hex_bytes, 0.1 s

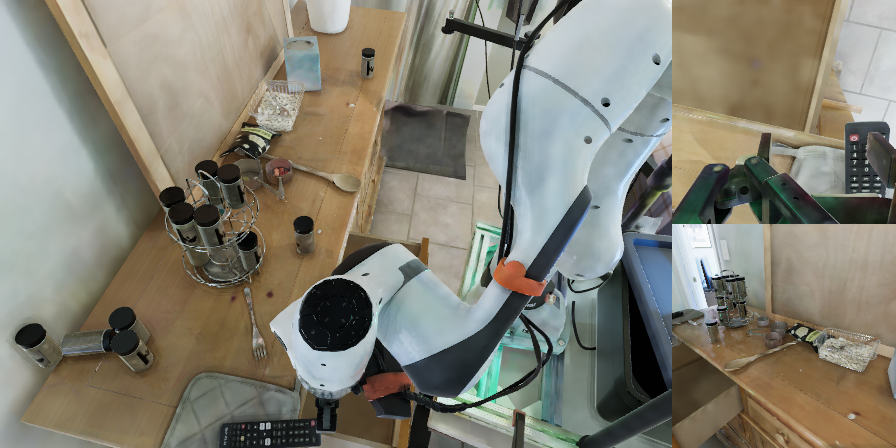R -14 693 233, -4 99 14, -4 14 -99, 72. Camera 1074, 0 77 64, 100 0 0

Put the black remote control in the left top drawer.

76E8517DD7D17FB7DC2D3
